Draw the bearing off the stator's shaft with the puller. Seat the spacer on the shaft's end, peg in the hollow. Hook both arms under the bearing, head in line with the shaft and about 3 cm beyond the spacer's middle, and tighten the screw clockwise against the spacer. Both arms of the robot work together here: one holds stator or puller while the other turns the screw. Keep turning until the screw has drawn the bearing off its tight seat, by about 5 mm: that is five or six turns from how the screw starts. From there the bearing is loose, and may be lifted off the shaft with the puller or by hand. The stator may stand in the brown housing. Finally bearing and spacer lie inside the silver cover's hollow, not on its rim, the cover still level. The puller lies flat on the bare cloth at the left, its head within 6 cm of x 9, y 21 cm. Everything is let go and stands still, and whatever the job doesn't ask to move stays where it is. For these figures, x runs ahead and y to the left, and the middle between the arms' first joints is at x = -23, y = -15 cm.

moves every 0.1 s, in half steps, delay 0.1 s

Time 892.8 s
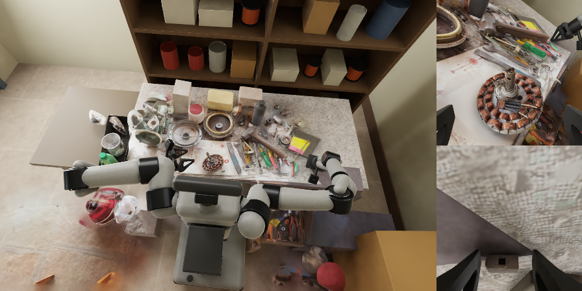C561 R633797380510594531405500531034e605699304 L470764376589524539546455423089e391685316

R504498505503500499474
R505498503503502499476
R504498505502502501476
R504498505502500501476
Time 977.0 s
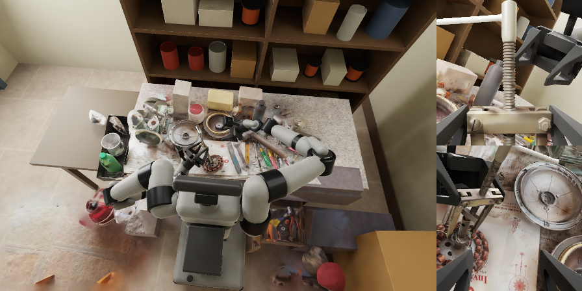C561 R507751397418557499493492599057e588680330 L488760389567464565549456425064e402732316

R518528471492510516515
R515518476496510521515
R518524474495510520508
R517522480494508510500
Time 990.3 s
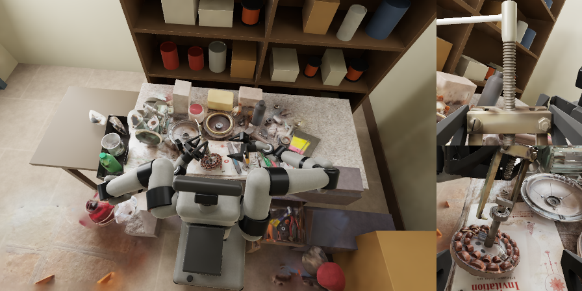C561 R516762386405531509510500600089e595692322 L487750393568464564550459424064e400726319

L501508498
L501510498
L501508498
L501508498
L501508498
L501508498
L501512498
L502516497
L499520497
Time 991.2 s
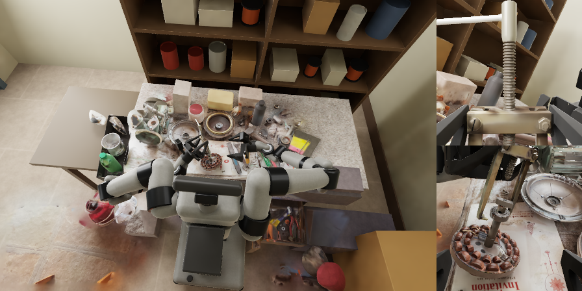C561 R516762386405531509510500600089e595692322 L487751394567464564550458424064e400726319

L499520495
L500520493
L502518492
L501518494
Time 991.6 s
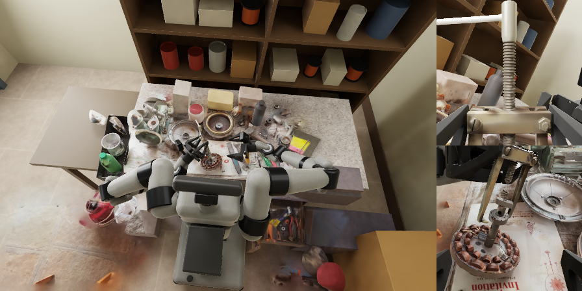C561 R516762386405531509510500600089e595692322 L488752394567464565550458424064e400727319

L501518494
L501518494
L502518492
L501516494
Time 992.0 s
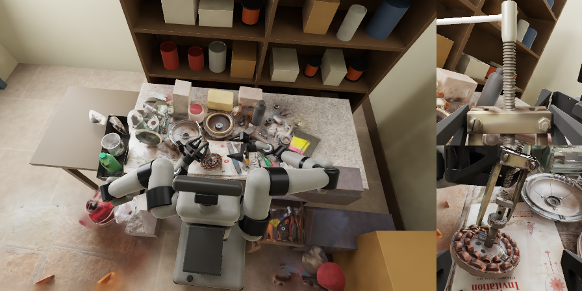C561 R516762386405531509510500600089e595692322 L488753393567464565550458424064e401728319

L501518494
L501518494
L501520491
L500518493
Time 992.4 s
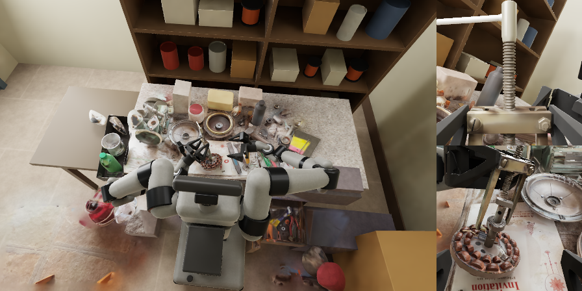C561 R516762386405531509510500600089e595692322 L488755393567464565550458424064e402729319

L501514494
L500510496
L499510497
L499510497
L499510497
L499510497
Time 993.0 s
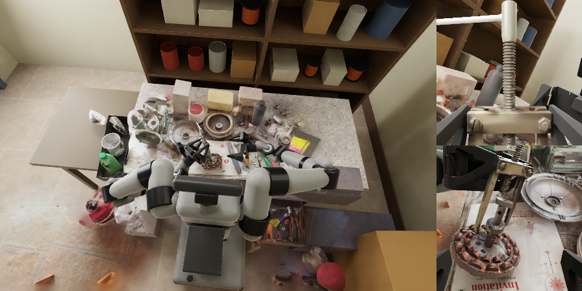C561 R516762386405531509510500600089e595692322 L489756392567464565550458424064e402730318

L499508497
L501504498
hold
hold
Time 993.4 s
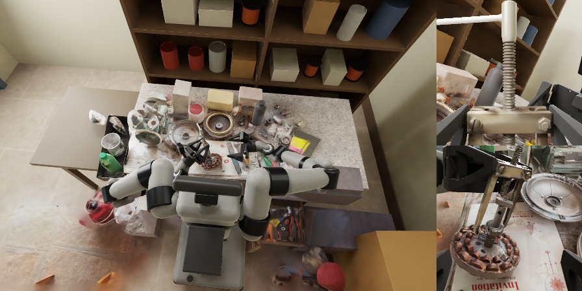C561 R516762386405531509510500600089e595692322 L489757392568465565550458425064e402730318

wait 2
L496502502
L491504506
L481504500
L475500494
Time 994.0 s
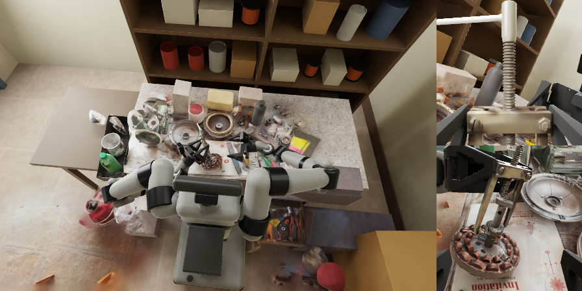C561 R516762386405531509510500600089e595692322 L488757392568465564550459424064e401730318

L471496490
L471492490
L482494491
L481496493498504508490
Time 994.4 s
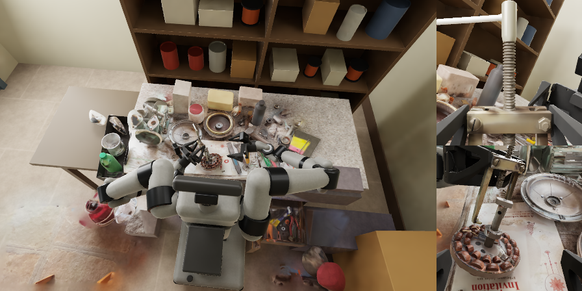C561 R516762386405531509510500600089e595692322 L483756390569465564550459424064e399726317

L476494493498508515490
L474492496500510519490
L472490499500510519490
L473488498499510521490
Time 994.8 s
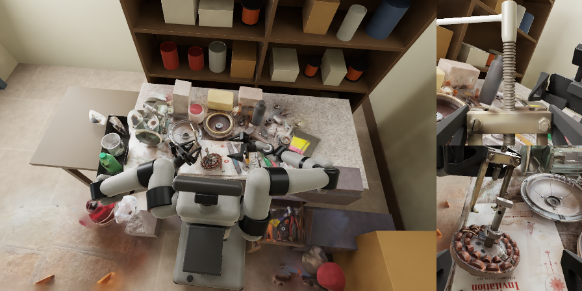C561 R516762386405531509510500600089e595692322 L479756389575472560550464421064e395717318

L473490498498510522490
L473488498499510521490
L472488497499510521490
L471490498501510522490
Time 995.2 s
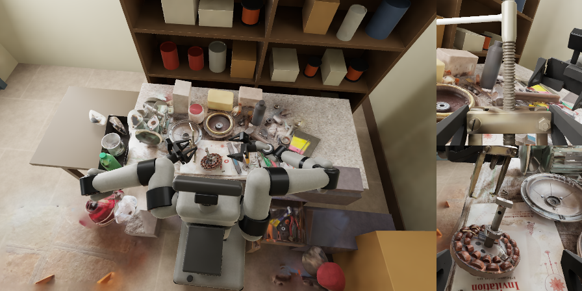C561 R516762386405531509510500600089e595692322 L474754388583485553548471417064e392705318

L471490498501510522490
L472488499499510521490
L472486499499510521490
L469486500501508522490
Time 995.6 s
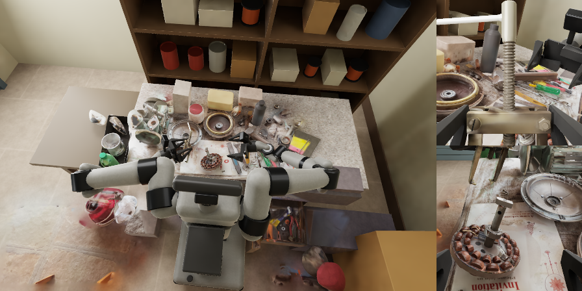C561 R516762386405531509510500600089e595692322 L468753387589498546545478413064e391693318

L471488498501508522490
L473488498501510522490
L475488499500510519490
L476486502501508517490
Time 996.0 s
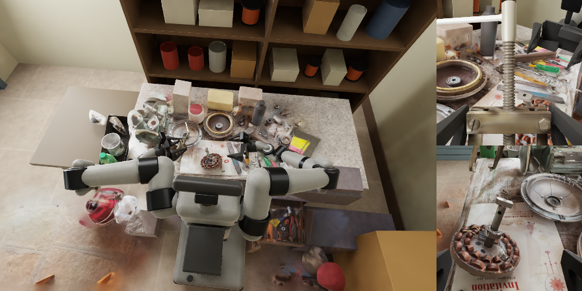C561 R516762386405531509510500600089e595692322 L463752386591512540542484410064e391683316

L478486501501508517490
L481488500502508515490
L483490501502506513490
L486490501502506513490
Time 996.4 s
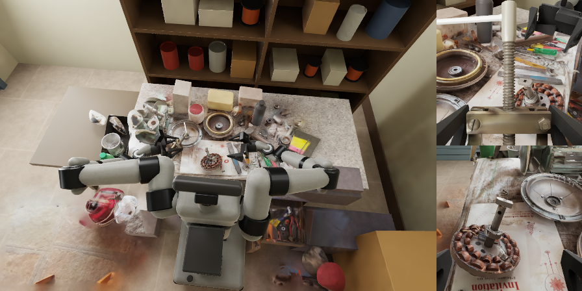C561 R516762386405531509510500600089e595692322 L458751386591522535538489408064e392677315

L486490501502506513490
L487488502501504510490
L489490503502504508490
L490492501502504508490
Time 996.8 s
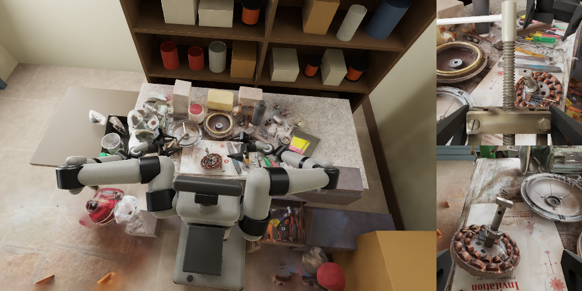C561 R516762386405531509510500600089e595692322 L456750385590530531535492407064e393673314

L492492502501502505490
L492494502500502507490
L492492502500502507490
L491490504501504505490
